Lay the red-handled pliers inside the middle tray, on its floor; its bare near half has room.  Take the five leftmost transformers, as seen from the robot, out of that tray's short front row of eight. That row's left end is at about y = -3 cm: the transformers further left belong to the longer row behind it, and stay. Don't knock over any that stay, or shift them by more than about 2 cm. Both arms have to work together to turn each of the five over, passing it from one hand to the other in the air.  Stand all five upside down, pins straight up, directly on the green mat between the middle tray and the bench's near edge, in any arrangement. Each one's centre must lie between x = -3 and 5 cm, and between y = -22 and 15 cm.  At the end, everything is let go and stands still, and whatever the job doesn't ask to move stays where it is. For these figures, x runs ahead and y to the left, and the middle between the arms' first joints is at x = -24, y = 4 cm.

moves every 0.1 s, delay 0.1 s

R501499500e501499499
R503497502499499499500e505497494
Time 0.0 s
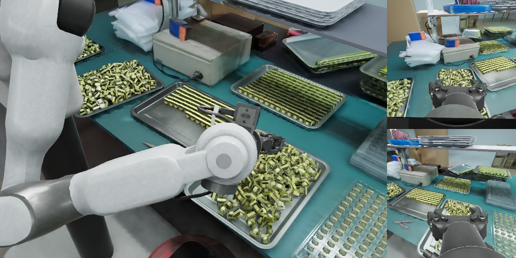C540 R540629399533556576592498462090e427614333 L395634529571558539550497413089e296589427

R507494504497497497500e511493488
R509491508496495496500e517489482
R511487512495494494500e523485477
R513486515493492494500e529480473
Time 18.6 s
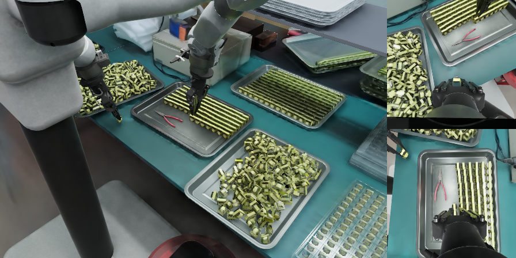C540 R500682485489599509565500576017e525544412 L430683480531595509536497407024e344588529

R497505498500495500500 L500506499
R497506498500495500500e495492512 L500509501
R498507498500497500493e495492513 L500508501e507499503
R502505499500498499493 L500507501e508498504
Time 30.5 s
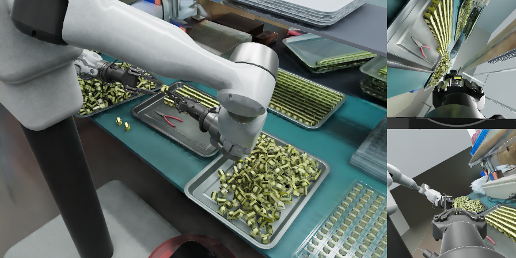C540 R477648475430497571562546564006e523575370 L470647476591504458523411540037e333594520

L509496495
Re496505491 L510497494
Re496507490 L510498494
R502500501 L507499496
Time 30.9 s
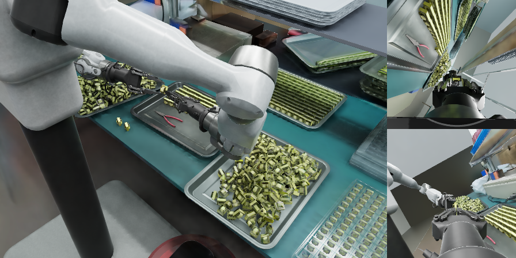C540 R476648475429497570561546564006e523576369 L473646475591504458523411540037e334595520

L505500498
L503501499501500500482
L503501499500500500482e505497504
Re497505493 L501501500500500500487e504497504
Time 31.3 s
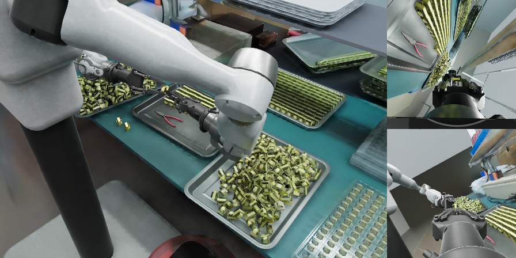C540 R477648475430496571562546564006e522576368 L475646474591504458522411540028e336596520

Re497504493 L500500500500500500495
R501500497500500500514 L498500501500500500495
R503500495500500500512 L496500504500500500495
R511504492497499496510 L490504507504501502505
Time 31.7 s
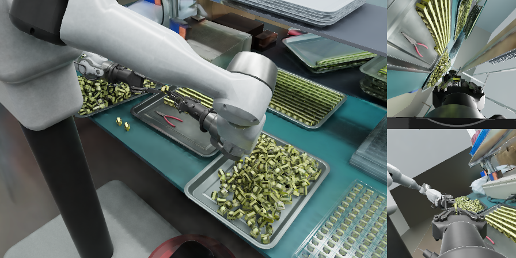C540 R477648475430496571562546564011e522577366 L475646474591504458522411541024e337595521

R517508491495498491500 L485508507508503503500
R525512496491495481500 L483512503515507506500
R528516500487493474500 L482516497521510508500
R534516508485491466500e510461497 L483518493528512510500
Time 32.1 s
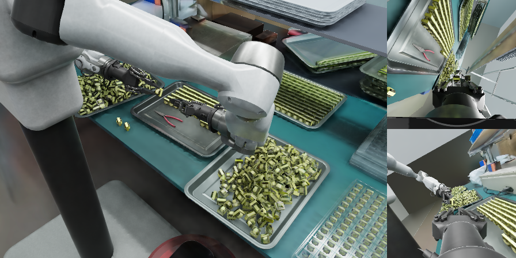C540 R483655471427518565566542562017e524570365 L469651476587518454531408523024e334590524

R534519510482488461500 L482523488532515512500
R535517515482487458500 L482522485536517513500
R533517516482486457500 L480524484539518514500
R527516517483486461500 L480522481539519515500
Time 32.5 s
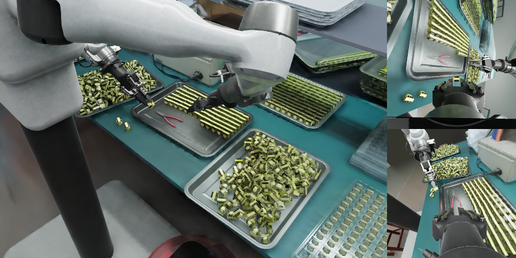C540 R497669472445573540574521564017e528556369 L460665473569558456549419468024e335584528

R523516517484486464500 L481523479539520515500
R517517515487489471500 L482521480536519513500e542527497
R510516514490491478500 L482521481533517513500e546534489
R505515509494494487500e496493541 L484519483527514511500
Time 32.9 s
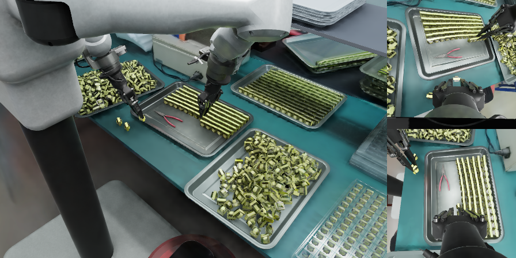C540 R508678475482597513569503573017e529548388 L452676469543589486548464420024e350589529

R501511508498497495500e496494528 L487517484522512509500
R503507505 L489514490516508507500
R503504505 L492510492510506505500
R501501505 L495506498505503503500
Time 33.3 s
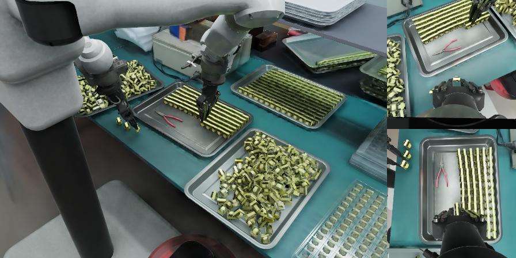C540 R509682476489599508566501575017e528546398 L448682465532595508537495407024e365598525

R500501504e499499504 L497503499
R499500504 L498502501
R501499504 L498501500
R501498505 L498501500
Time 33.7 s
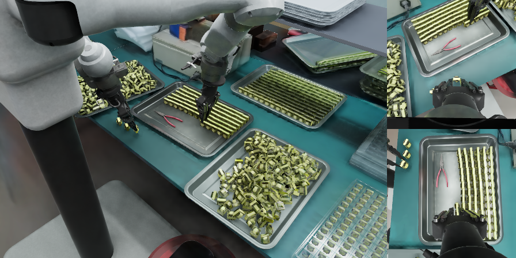C540 R509683475489599508566501575017e528546399 L447683465531595509536498407024e368599524

R500498505 L498501500
R500499503 L498501500
hold
hold
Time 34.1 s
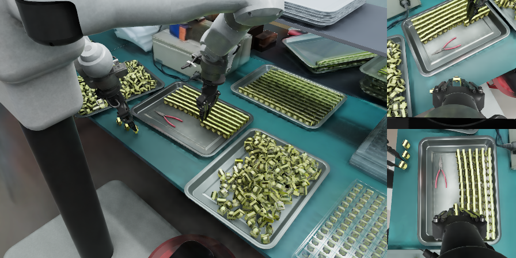C540 R509682477489599509566500575017e528546399 L447683464530595510536498407024e368599524

hold
R500501501500498499500 L500502500
R500502501500497500500 L500504500
R499504501500496500500 L500507500
R501506500500496499500e498495511 L500509499
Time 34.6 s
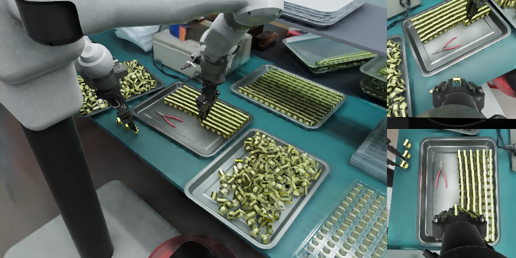C540 R509683477489599509564500577017e528546400 L447684465530595510536498407024e368599524

R499507499500498500493e498495511 L500509499e504497502
R502506500499499500493 L500507499e505496503
R502504501500500499494 L501503500500500499514
R500503501 L501501499500500499514
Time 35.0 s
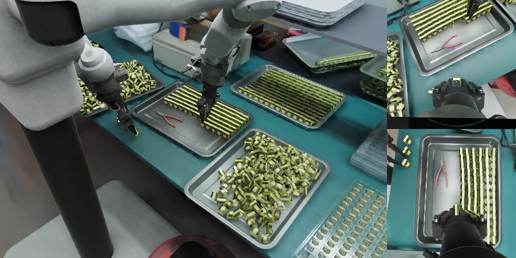C540 R509685477489599509562500578012e527545403 L446687465530595510536498407025e369599524

R499503498499500500490 L500499500500500500511
R499502498499499501490e498495506 L500497500
R499502498500499500495e498494507 L501490500
R500502497500499499495 L501483500e505492506
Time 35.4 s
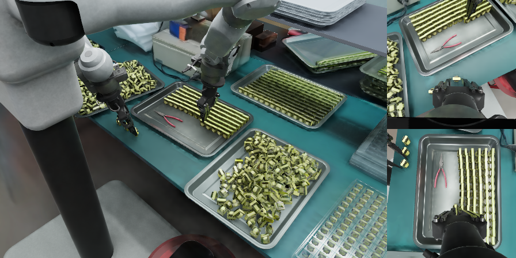C540 R509686478489599509562500578007e527545404 L446687465530595510536498407037e369599524

R499497498499500500495 L503478500497498498500e500487510
R498492498 L504476501494497497500
R496481500501500503495 L508477502488495495500
R495473501503501505495 L511478504483493493500
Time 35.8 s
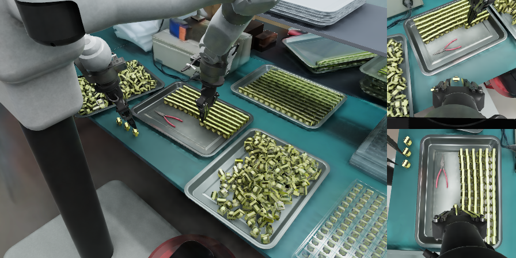C540 R508685477489599508562500578007e527543405 L446679465531595506538494408037e368595527

R493471501507505512495e505485472 L513479509478489491500
R489472501510506518495e506492464 L515480509474487489500
R489477496511509522495 L516480512470485487500
R484479496513511527495 L516480513467484487500e447489491
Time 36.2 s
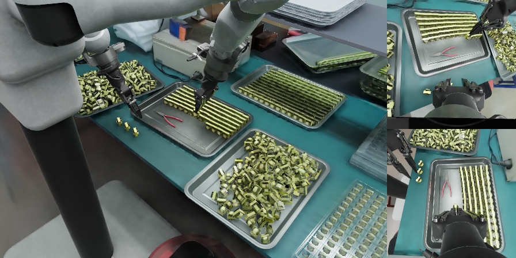C540 R501673478468593520566506575007e529540393 L453669465547585477547453425037e349586531

R481480494515512531495 L516481518466483487500e456495487
R480481492516513533495 L517481517464482487500
R478481491516513534495 L516483518465482488500
R477482491515512535495 L515485517466483488500
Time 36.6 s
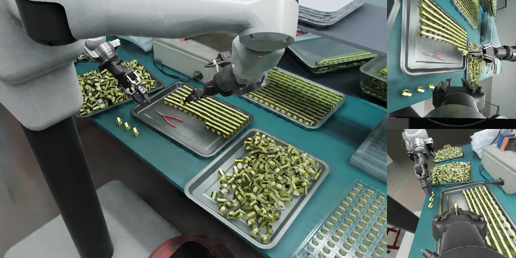C540 R491661478436562546570521568007e529550377 L461657469570553453546415473037e333583527

R477485491514511532495 L513487515469485489500
R477488492513511530495 L512489513472487490500
R479490492511509526495 L511490510477489492500
R480494493509506521495 L509494509481491494500
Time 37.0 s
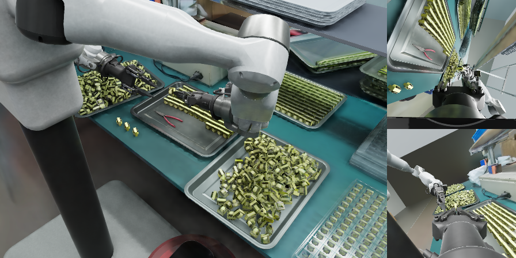C540 R483651477427520565567537564007e527563371 L467650474585520452532407517037e331588523

R485496496506504514495 L506495506487494495500
R489498498503502509495 L503498504492496497500
R495498499502501504495e495512494 L502499502496497499500
R498500500e496507494
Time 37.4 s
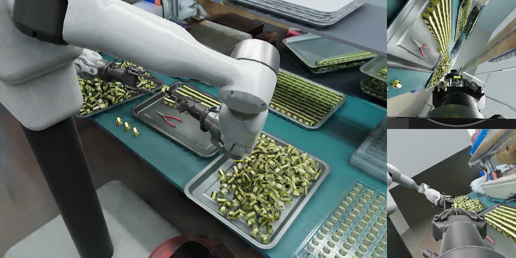C540 R477648475429497571562546564007e524574370 L469647476591505458523411539037e332593520

hold
hold
hold
hold
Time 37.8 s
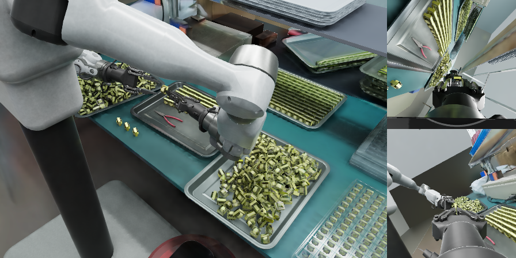C540 R477648476430496571562546564007e523575369 L469647476591504459523411540037e332594520

hold
L502499499
L503499498
L506498497
L508498496
Re497505492 L510498496
Re496506491 L510499496
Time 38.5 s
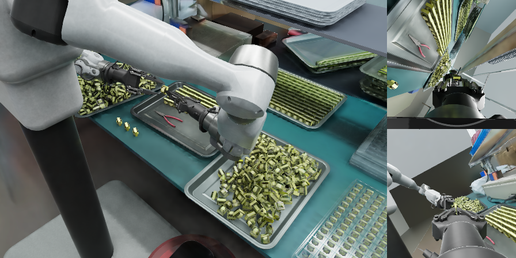C540 R477648475429497571562546564007e523576369 L472646475591504459523411541037e333595520

L507500498
L505501500e507498505
L504502501501500500482e507497505
L502501500500501500482
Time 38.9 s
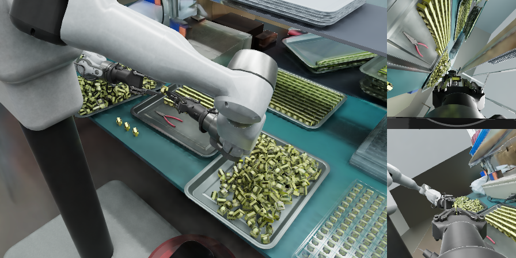C540 R477648475430496571562546564007e522577367 L475646473591504459522411541035e336596520

L501502500500500500487
Re497504494 L501501501500500500495
R501501497499500500514e497504492 L498501503500500500495
R503501495500500500512 L495501505500500500495
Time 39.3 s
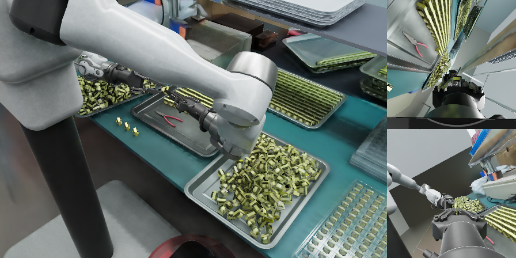C540 R477648475430497571562546564007e522577366 L475646473591504458522411541024e336595521

R512504492498499496510 L490504508504501502505
R518507491495498491500 L487508508508503503500
R527512495491495481500 L487512502515507506500
R531515498487492474500 L487517495521510508500
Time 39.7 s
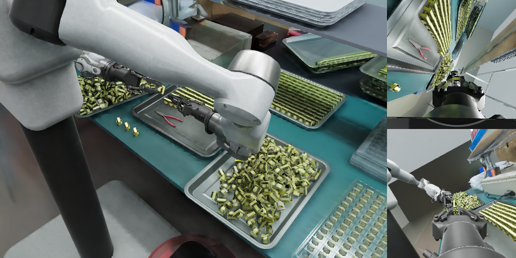C540 R481653472428508568564544563017e522573364 L471649475589511456527409532024e335592522

R537516504485490466500 L488519489528513510500
R538519507483489461500 L488523484533515512500
R539517510482487459500 L489521480537517513500
R538517511481486458500 L488523478539519514500
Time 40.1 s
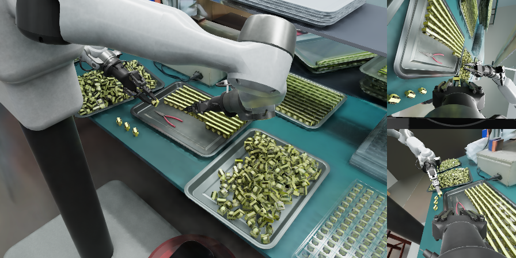C540 R495666470436560548573526563017e526559366 L465661471575547453545412484024e336587527

R533516513482486461500 L489522475539520514500
R526515513483486464500 L489523476539519515500e548522500
R519516511487489471500 L489522476537518514500e555530492
R512516511490490478500 L490520476534517512500
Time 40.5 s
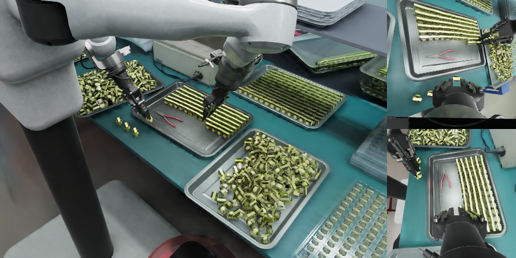C540 R511676471475595518570505571017e529550380 L459674464548584477550451429024e352590528

R506516506494494488500 L490519481528515511500
R501512507498497495500 L492517485523512509500
R502509502e499496514 L495514494517508506500
R499506501e499494512 L496510495511505505500
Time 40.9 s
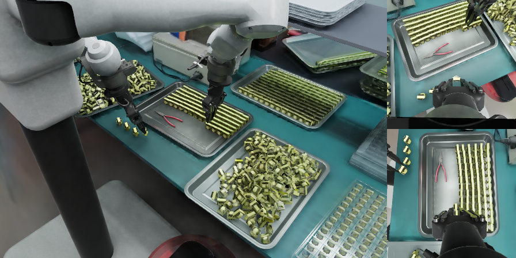C540 R513682472489599509566500575017e529549392 L456681457533594504539490408024e374600522

R501501503 L498506501506502503500
R501499504 L499503501
R501498504 L498502503
R501498504 L499502503
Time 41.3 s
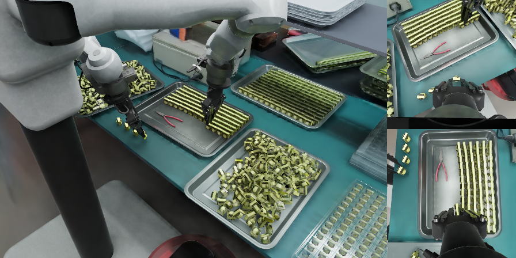C540 R513683472490599508566501575017e529548394 L455682456531595509536497407024e380602520

R501498504 L499502503
R500498503 L499501503
R500499502 L499501502
hold
hold
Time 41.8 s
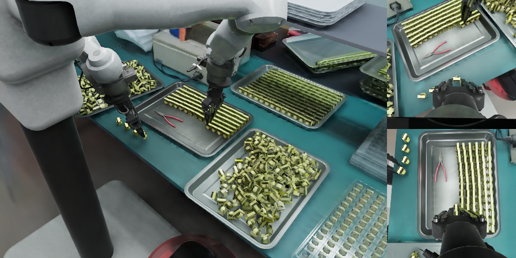C540 R513683473490599509566500575017e529547394 L455683457530595509536498407024e380602520

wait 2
R500501500 L500502501
R501502500 L500504500
R501504500 L500507499
R500507500500499500500 L500509498e505496502
R499508500500499500492e499497509 L499509498e506495503
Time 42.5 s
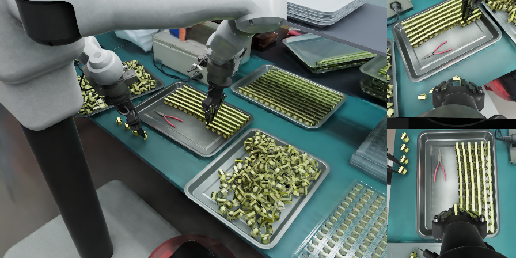C540 R514683473490599509565500576017e529548395 L455685457530595510536498407024e380602520

R499508499500500500492e499496510 L501506499
R502505498499499500495 L501503498499500500514
R502503499 L502500498499500499514
R502503499500500500490 L501498498500500499511e507493504
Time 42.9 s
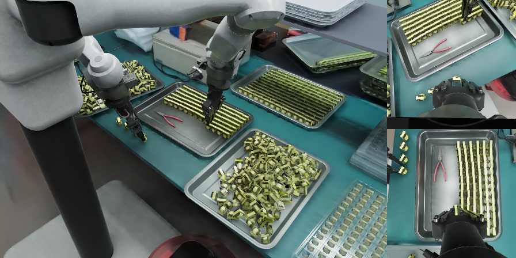C540 R513685474489599509565500576010e528547398 L455687457530595510536498407031e381601521

R501502498500500500490 L500496499e509491505
R500502497499500500495 L501489497
R500502497499500500495e499494506 L501484496
R499497497499501500495e499490505 L502478498496499499500
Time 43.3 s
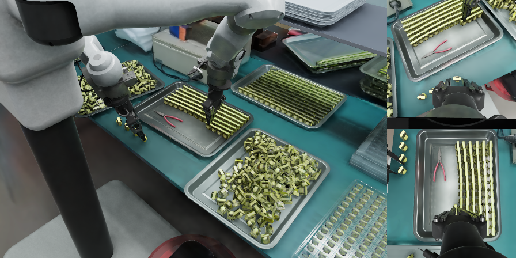C540 R514685474490599509565500576006e528547398 L454686458530595510536499407037e383599522

R498492497 L503475500493498498500
R496482500502501503495 L506476504488495494500e478482518
R495474501504501506495 L507477504483493492500e465481519
R492472501507504512495e503487473 L508479510478489491500
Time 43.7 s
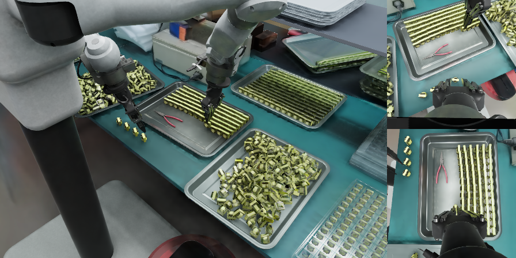C540 R512681473487599510565501576006e529543396 L456676458534594499540484410037e375593527

R487472503510506517495e503494466 L510479510473488489500
R484477499512509522495 L509479515469485488500
R478479499514510527495 L509478516466484487500
R476481496515511531495 L511479520465483487500e442494489
